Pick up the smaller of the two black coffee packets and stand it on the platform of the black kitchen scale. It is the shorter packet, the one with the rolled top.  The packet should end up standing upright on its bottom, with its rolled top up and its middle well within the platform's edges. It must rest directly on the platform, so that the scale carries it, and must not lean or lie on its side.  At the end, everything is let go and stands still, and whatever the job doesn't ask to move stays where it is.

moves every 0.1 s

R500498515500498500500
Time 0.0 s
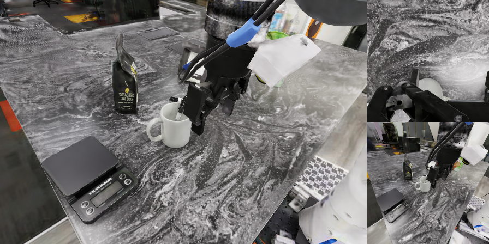C541 R518568327496600498428495431089e633489289

R500496530499496501500
R500494544499495501500
R499492553499494501500
R497492553499494501500
R496491553499494500500
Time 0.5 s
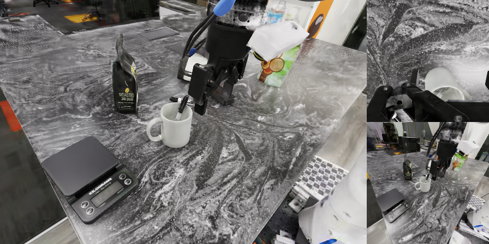C541 R519567341495600496431493428089e630488291

R495491552499493500500
R495491551500493500500
R496491552500493500500
R497491552500493500500
R497491552499494500500
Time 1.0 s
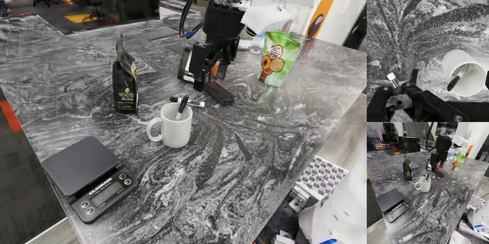C541 R519564359494600494435492424089e623485297

R498491552499494500500
R498491553499494499500
R499491552499493499500
R499490552499493498500
R500490552499493498500
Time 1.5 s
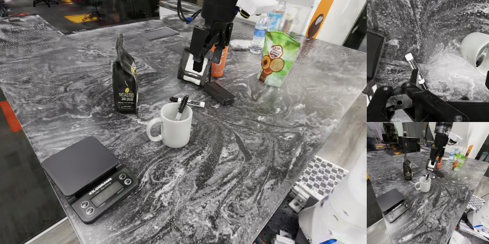C541 R519562377492599493440490421089e616483305

R500490551499493498500
R501490552499493499500
R501490552499493499500
R501491551498493498500
R500492552498494498500
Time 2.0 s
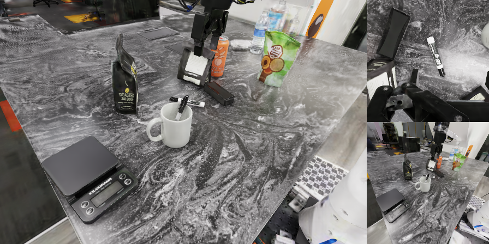C541 R520560395492599492444489418089e607483314

R499493552498494498500
R499495552498493499500
R499496552498493499500
R498498552498493500500
R497498550497494500500
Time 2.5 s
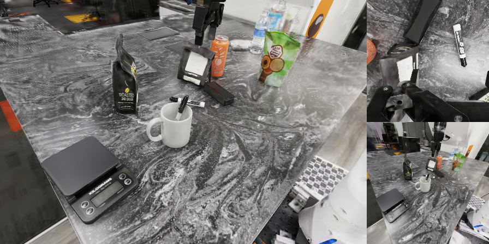C541 R521560414494599492449490414089e598485324

R496500549497494501500
R496502549497494501500
R496502547497494501500
R496501536497495501500
R495500531497495501500
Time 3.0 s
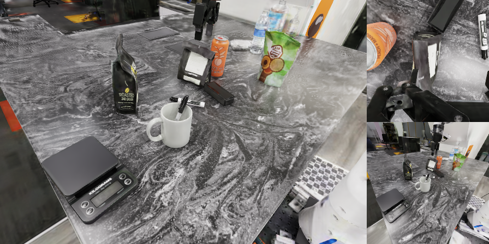C541 R521562429494599490453488412089e590489335

R495499526497495501500
R496498523498496501500
R497498521498496501500
R498498518498497501500
R498498515498497501500
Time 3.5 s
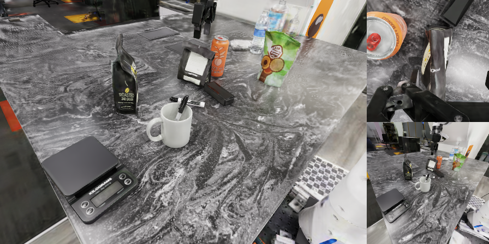C541 R521563437495599489456488411089e585493341

R498497513498497502500
R498497512498497502500
R499497511498497502500
R499497511498497501500
R499497508498498501500
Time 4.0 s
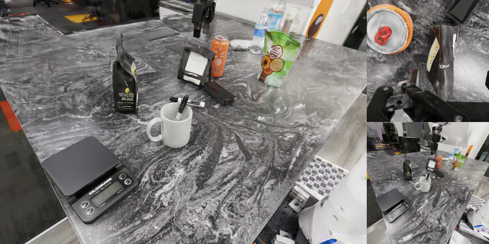C541 R521564441495599488457487411089e584495344

R499496505
R499496503
R499495501
R500495501
R500495500
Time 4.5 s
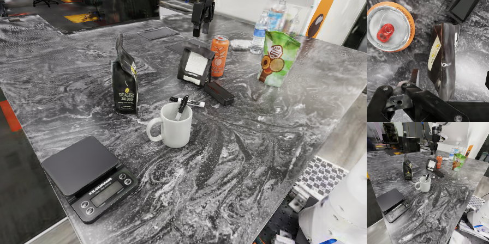C541 R521564441495599487457486411089e583496345

R500496501
R500498501
hold
hold
hold
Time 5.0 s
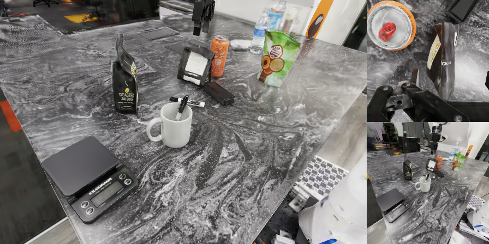C541 R521563442494599486458485410089e583497346

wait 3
R493512500502502500500
R486525500503503499500
R485539499504505499500
R487550497504507498500
R492545496504507498500
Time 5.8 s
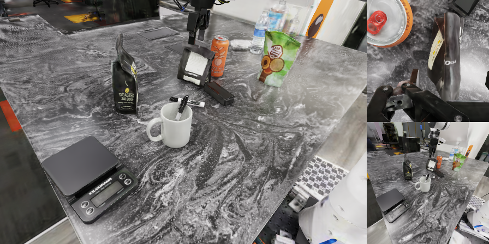C541 R517573442494599488457486411089e581498347

R497536495504507498500
R500522496504505498500
R502512497504504499500
R502506497504503499460
R502503497504503499460
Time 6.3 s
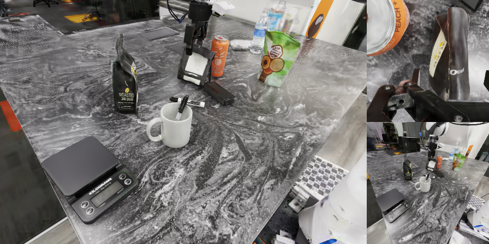C541 R516580442494599488454487412081e580498347

R502501497504503499460
R502501496503503499460
R502500496503503499460
R503501495503502499460
R503501495502501499460
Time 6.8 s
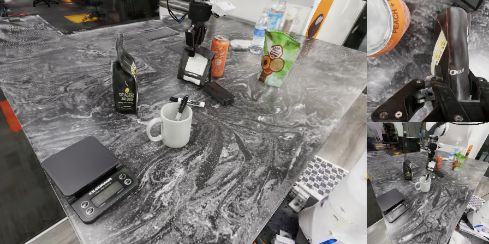C541 R516580442495599491452490413028e580497345

R502501496501501499467
R502501498500501500478
R501501500499500500487
R500501501499500500487
R500501501499500500488
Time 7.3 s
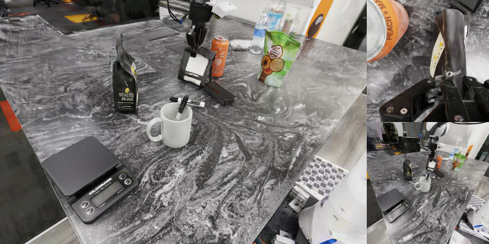C541 R517580441495600492451491413012e581496344

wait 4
R500493501
R500486501
R499466501
R498447501
R498452501
R498465501
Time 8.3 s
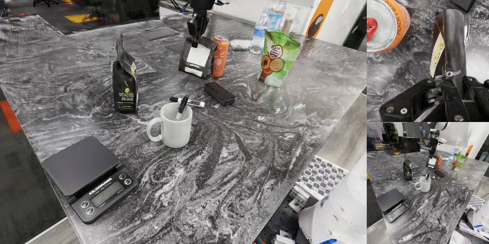C541 R517570441495599491452490413012e582496344

R498482500
R498493500
R498496500
R498496500
R498496501
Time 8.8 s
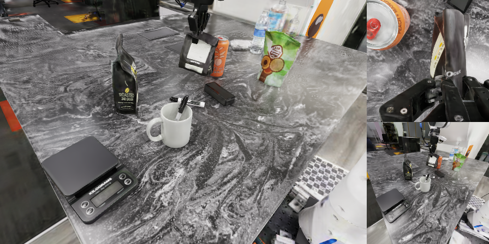C541 R517567441495599491452490413012e582496344

R498497502
R499499502
hold
hold
hold
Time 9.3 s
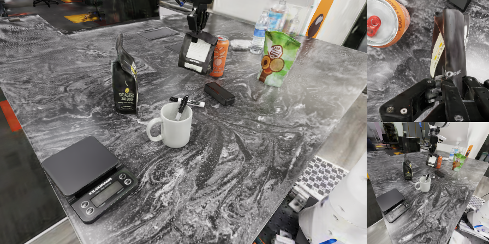C541 R516567441495599491451490413012e582496344

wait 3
R497493489
R494487478
R491480467
R490475458
R491473453
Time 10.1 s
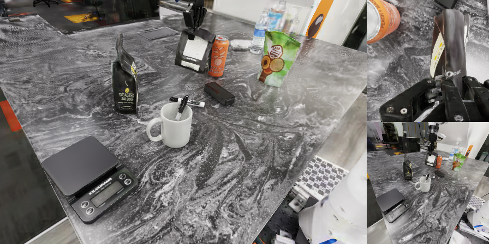C541 R512562435495599491451490413012e583494341

R493475449
R495477448
R496478449
R496479450
R496480450
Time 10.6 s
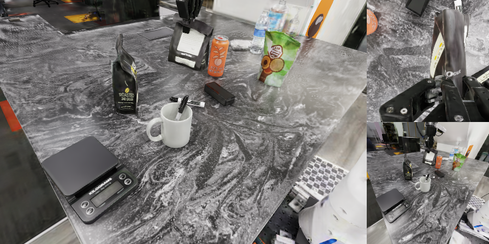C541 R507552419495599491452490413012e587490333

R496480451
R495481451
R494481451
R494482451501500500490
R492485451
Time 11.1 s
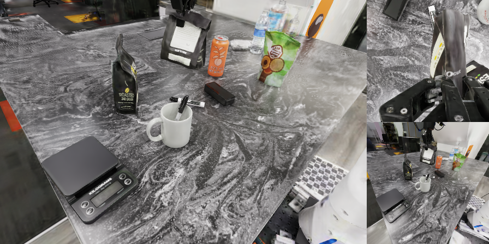C541 R502543403495600491451490413012e590487326

R491487451
R490490452
R487494453
R485497453
R484499454
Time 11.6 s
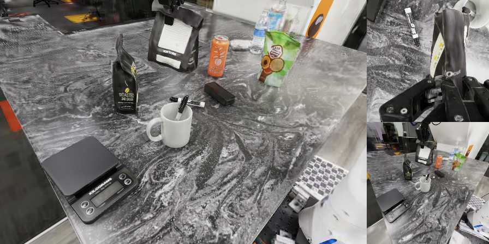C541 R494538387495600492452491413012e592486322

R482502454
R481503455
R481504456
R480505457
R478505458
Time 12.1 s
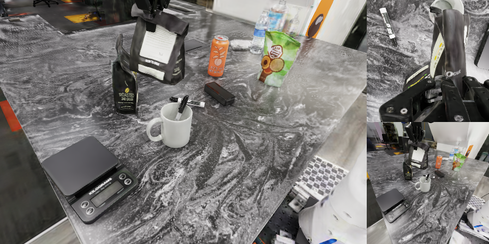C541 R485537370496600492452491413012e591486319

R477505459
R474507460
R471510462
R468512464
R465516467
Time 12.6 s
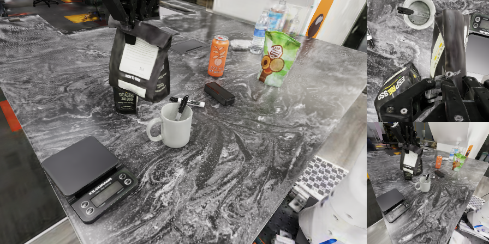C541 R476539355497600491452491413012e589486317

R463520470
R462522472
R462525474
R462528476
R462529477
